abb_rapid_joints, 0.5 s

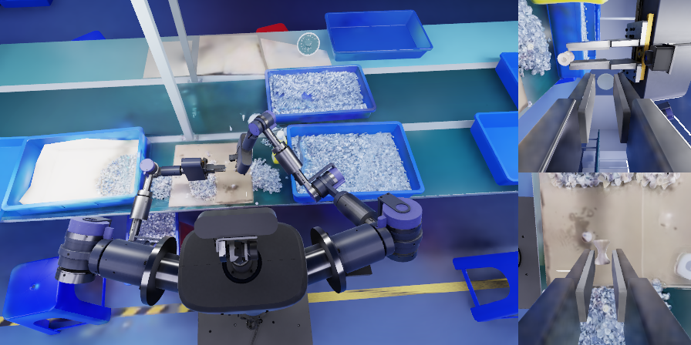R joints 149 -97 -109 -63 30 108 -45, 474 35 129, 0 29 -96, 100 0 0, 13. L joints 68 91 -95 -78 -88 79 -10, 460 101 160, -1 -100 0, 0 0 100, 14. Camera -189 -37 1286, 48 -2 -88, -6 -100 -1
T_ROB_R: MoveAbsJ [148.8,-96.7,-108.9,-63.4,30.3,108.0,-44.6], vmax, fine, tool0;
T_ROB_R: g_MoveTo 13.5;
T_ROB_L: MoveAbsJ [67.5,90.5,-95.1,-78.2,-87.7,79.4,-10.2], vmax, fine, tool0;
T_ROB_L: g_MoveTo 14.5;

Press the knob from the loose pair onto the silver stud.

T_ROB_R: MoveAbsJ [150.8,-96.7,-107.4,-67.6,31.0,113.6,-42.3], vmax, fine, tool0;
T_ROB_R: g_MoveTo 8.3;
T_ROB_L: MoveAbsJ [67.2,91.4,-94.4,-78.0,-86.9,78.6,-10.3], vmax, fine, tool0;
T_ROB_L: g_MoveTo 9.5;
